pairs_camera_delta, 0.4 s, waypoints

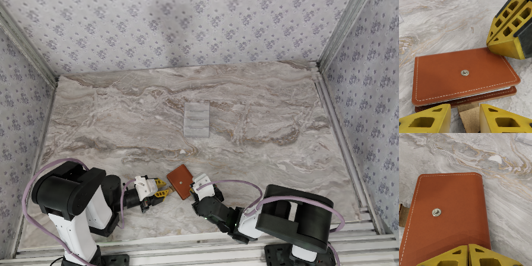R -13 183 904, -50 -39 77, 82 -50 28, 0. L -117 185 901, 88 -19 44, 39 82 -42, 20. Camera 913, -2 -47 -88

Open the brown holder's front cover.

R: position x=+12 y=+7 z=+9 rotation rx=-0.9 ry=+3.0 rz=-1.1 | L: position x=+1 y=-4 z=-5 rotation rx=+1.3 ry=+0.7 rz=+0.1 grip=-1
